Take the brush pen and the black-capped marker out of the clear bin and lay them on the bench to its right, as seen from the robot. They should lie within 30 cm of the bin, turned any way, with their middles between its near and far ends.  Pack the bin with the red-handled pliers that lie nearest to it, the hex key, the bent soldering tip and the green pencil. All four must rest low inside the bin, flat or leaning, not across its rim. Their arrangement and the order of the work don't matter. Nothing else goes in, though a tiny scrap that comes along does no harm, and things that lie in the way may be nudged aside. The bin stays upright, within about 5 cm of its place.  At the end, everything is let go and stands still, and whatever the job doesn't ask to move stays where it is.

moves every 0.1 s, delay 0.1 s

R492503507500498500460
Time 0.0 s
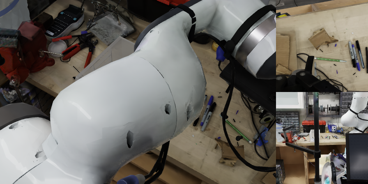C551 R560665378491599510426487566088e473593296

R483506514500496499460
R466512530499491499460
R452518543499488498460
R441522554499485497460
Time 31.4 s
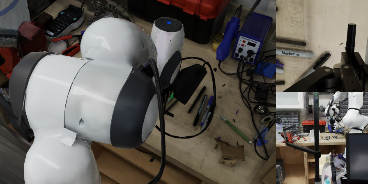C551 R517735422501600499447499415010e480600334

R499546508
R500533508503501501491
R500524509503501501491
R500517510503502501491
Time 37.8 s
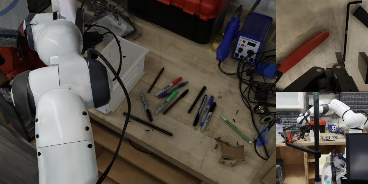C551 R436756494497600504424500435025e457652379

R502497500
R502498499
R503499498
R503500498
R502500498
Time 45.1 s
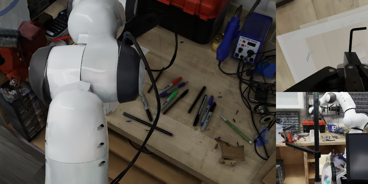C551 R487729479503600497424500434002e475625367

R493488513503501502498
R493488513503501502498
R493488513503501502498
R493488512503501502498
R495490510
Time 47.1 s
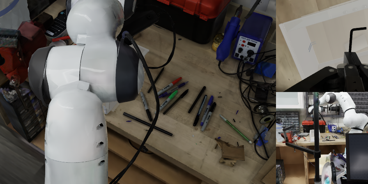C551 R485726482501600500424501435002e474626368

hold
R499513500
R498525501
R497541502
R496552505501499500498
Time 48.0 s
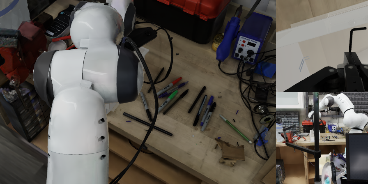C551 R484746481501600497425499434002e474634373

R498531508504497501498
R498526508504497501498
R498521508503497501498
R498518508503497501498
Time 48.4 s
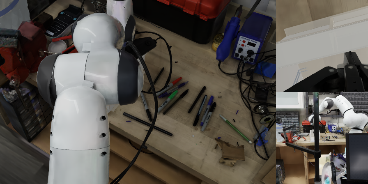C551 R484757481502600497427499432002e474639375

R498512508504498501498
R498507508504499501498
R498503507504499501517
R498500506503499501517
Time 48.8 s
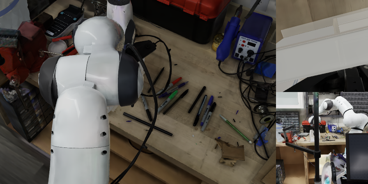C551 R484761482502600497427499431003e474642377

R498500506503499501515
R498500505503499501506
R499501504503499501500
R500501502
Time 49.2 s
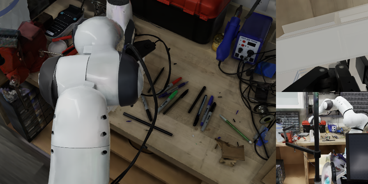C551 R483760483501600499428500431019e474642377

R502501499
R502501497
R501500497
R500500497
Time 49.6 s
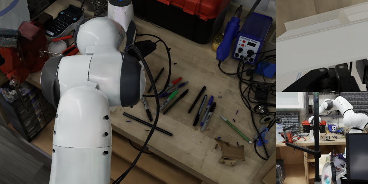C551 R484761484500600501428500431019e475642377

R500499497
R500498498
R500498498
R500497498
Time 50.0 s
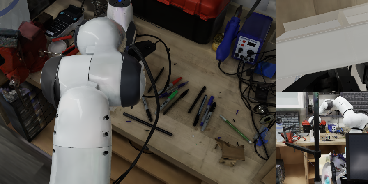C551 R484761484501600500428501430019e475642377

R500497498
R500497498
R500498499
R500498499
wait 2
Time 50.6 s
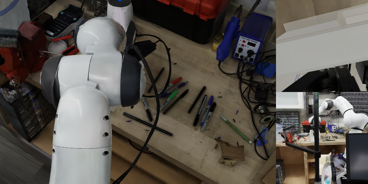C551 R484761483501600500428501430019e475641376

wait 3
R500489497
R500478494
R500453491
R499432488
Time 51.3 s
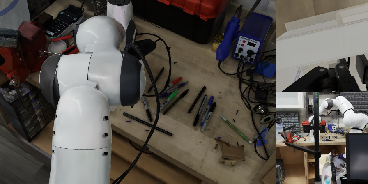C551 R484758483501600501428501430019e475639375

R502415485498502500500
R505406482496503500500
R519417474494508500500
R533432468492512500500
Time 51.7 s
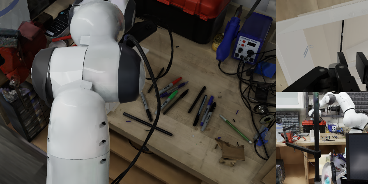C551 R484733482501600502427502432019e475627368

R553462459490518499500
R565486454488523499500
R571506448487526500500
R571516445486528500500
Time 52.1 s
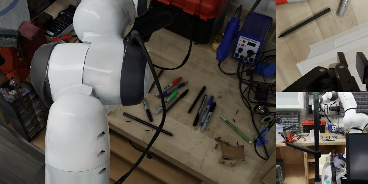C551 R500720471502600493416498446019e479619362

R568519444486529500500
R565518444487530500500
R563517446487530501500
R562517448488530501500
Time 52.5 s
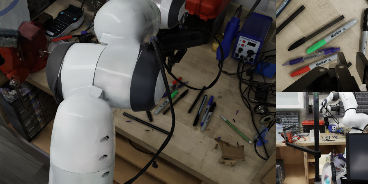C551 R525725453501598479404496474019e485619360

R562518450488530501500
R563519452488530501500
R563520454488530501500
R564520457489530501500
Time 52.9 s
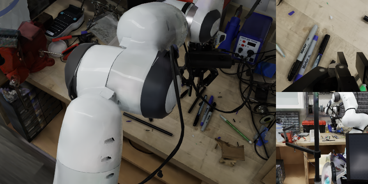C551 R546730433495594467400496504019e493621360

R565523461489529501500
R565526463489529501500
R554540473491524501500
R544554483493519502500
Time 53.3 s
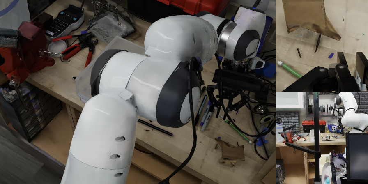C551 R567736416485590460406500534019e503628361

R525555497495512502500
R512551507497507502500
R503533514499503501500
R501517518
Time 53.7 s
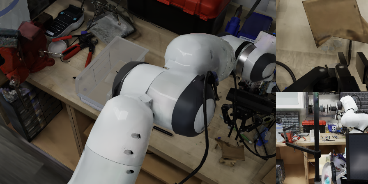C551 R576751408479588457411502546019e511638364

R501506519
R500502518
R499502517
R499503515
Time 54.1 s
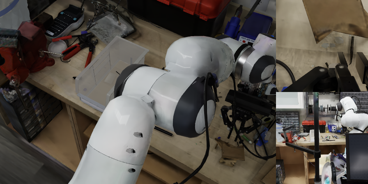C551 R576753409480588457411502546019e512641365

R499503512
R500502509
R500501505
R500499502
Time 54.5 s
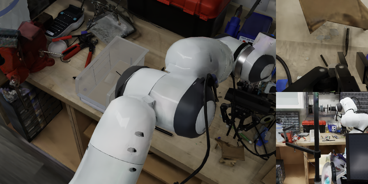C551 R576755412479588458412501547019e512643365

R500498500
R500497498
R500498498
R500498498
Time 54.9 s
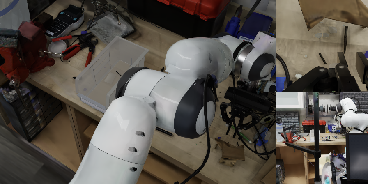C551 R576755413479588458411501546019e512644366

R500499498
R500499498
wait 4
R495506493501501500500
R493512489501503500500
R492513488501503499500
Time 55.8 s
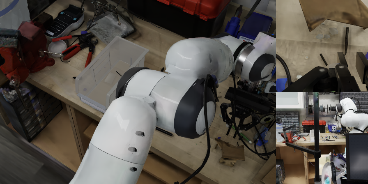C551 R576755412478588458412501547019e512644366

R493514489503503498500
R493511490504503497500
R493509491504503497500
R494504493503503497500
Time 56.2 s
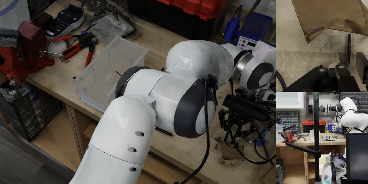C551 R574760409477588459413500550019e512643366

R494503494503502498500
R494503495503501498500
R496502496502500498500
R496502497502500498500
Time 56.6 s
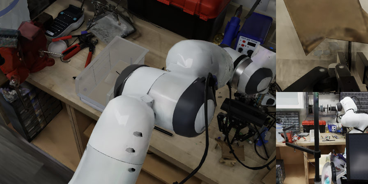C551 R573761407476588460414500552019e511641365

R497502498502499498500
R497502498502499497500
R498501498502499497500
R498501498502500498500
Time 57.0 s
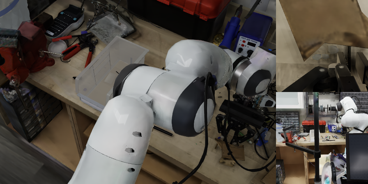C551 R572762406476588460414500552019e511641365

R499500498502500498500
R499500498503500498500
R499501499503500498500
R499501499503500498500
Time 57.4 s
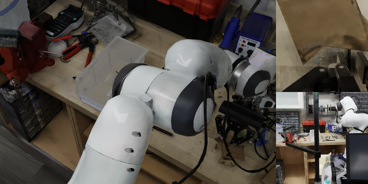C551 R572762405476588460414500552019e511640365

R500501500502499498500
R500501500502499498500
R500501500502499498500
R500501500502499498500
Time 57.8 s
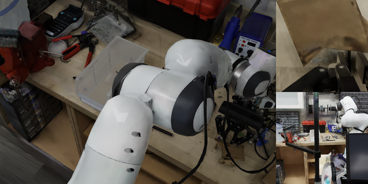C551 R572762405476588460415500552019e510640365

hold
hold
hold
hold
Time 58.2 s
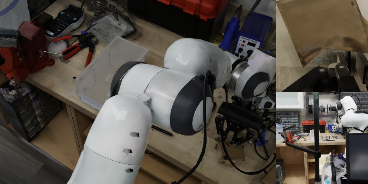C551 R572762405477589462415501552019e510638364

hold
hold
hold
R500500500500499500481
